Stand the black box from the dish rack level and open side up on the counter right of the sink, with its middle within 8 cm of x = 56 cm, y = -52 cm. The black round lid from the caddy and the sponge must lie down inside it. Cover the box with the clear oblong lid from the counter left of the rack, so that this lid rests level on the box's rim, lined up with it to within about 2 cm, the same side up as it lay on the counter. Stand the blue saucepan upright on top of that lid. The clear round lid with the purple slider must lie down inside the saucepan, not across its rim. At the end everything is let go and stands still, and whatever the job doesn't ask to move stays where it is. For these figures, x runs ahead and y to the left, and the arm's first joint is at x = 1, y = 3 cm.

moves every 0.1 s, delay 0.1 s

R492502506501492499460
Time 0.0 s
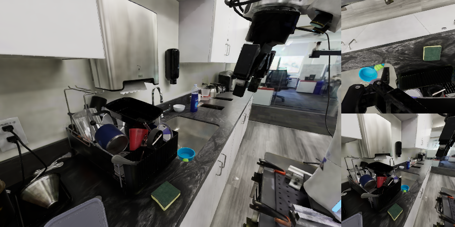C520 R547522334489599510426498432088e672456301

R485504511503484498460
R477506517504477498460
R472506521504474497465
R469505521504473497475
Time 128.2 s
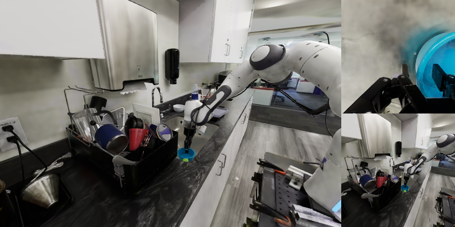C520 R530644447495599487464486408040e610504407

R502499501
hold
hold
hold
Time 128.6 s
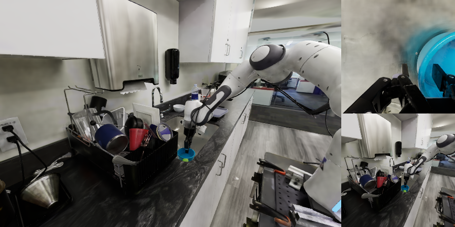C520 R530644447495599487463486408040e610504407

hold
R501499499500500500460
R501499499500500500460
R501499499500500500463
R501499499500500500473
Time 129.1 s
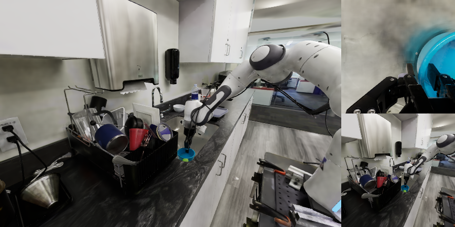C520 R530644447495599487463486408021e610504407

R501499499500500500483
R501499499500500500493
R501499499500500500493
R501499499500500500493
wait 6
R501476499
R502454499
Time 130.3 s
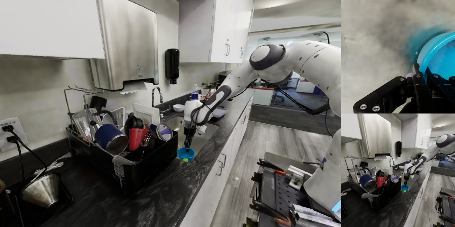C520 R531644447495599487463486408007e611503407

R504432498
R508419495
R514415491
R517415487497500498493
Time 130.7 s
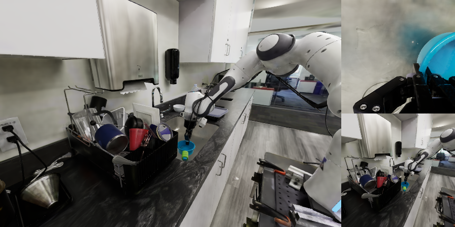C520 R530628449493599490464488408007e615493404

R519417485497500498493
R519418485497500498493
R518419486497499498493
R517419486497498499493
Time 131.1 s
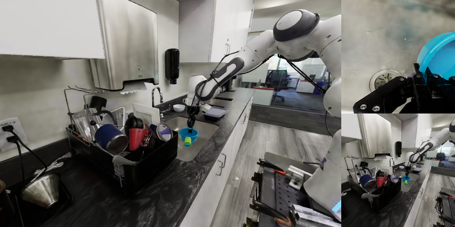C520 R534604448494599490461488409007e622477398

R512441488497497499493
R508463490497497499493
R504483491497497500493
R499493492496497501493
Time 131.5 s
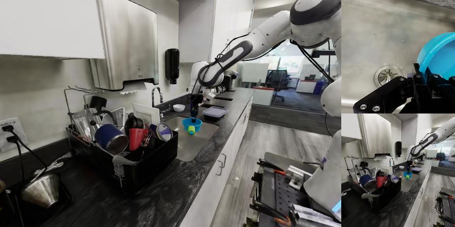C520 R538588447496599491461490409007e626467391

R497495493496497501493
R496493496496497502493
R496492498497498502493
R497493500
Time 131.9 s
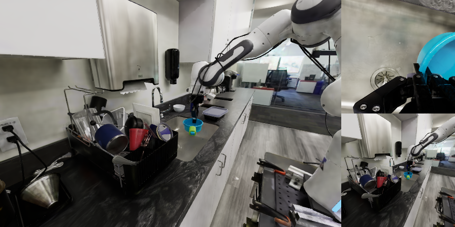C520 R538588445495599488462488408007e627466390

R498495502
R498496502
R498498502
R499499501
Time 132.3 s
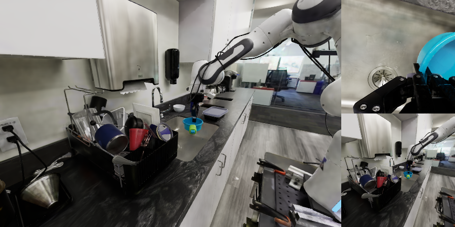C520 R538587445494599487463486408007e627466390

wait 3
R502500507500503499493e499502502
R509498526500511499493e502506506
R522495553500524500493e506511510
R539494583500539500493e511518516
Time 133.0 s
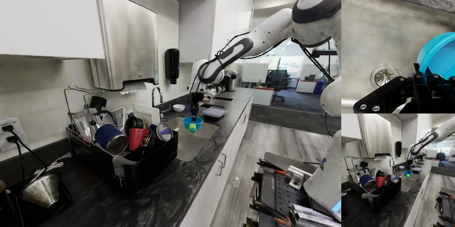C520 R539585448494599488459486410007e628467390

R558493607499551500493e516525522
R576494621498561500493e520532527
R555500589498546501493e514529524
R564502588498549501493e515533525
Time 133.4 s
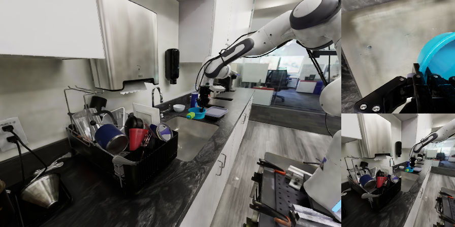C520 R558580477491599493423488438007e632470393

R575502588498554501493e514535524
R593498594498560501493e516537524
R572500570498545501493e512531519
R575501563499543501493e513532519
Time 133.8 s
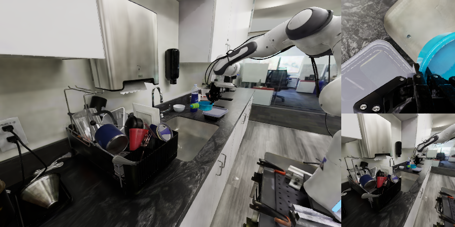C520 R583577503487599498402487483007e637476398

R570503555499541501493e510531517
R566503549499539500493e508530516
R552504537499530500493e505526513
R529508523499519501493e502520511
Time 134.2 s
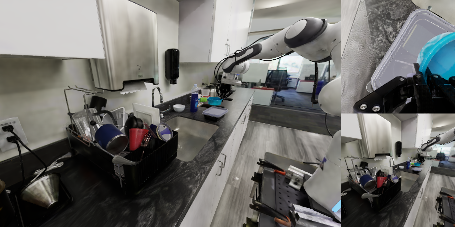C520 R605574518487599503403487521007e642481401

R510511513499511501493
R501512507499507500493
R499512504499505499493
R500511503499504499493
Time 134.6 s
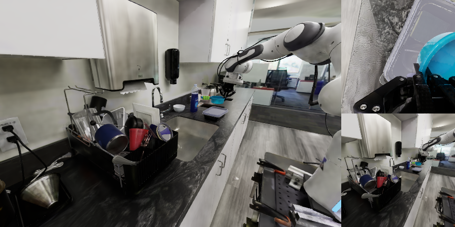C520 R610573522486599505406485530007e643484402

R501511503499504499493
R502510503499503499493
R502508503
R502504502
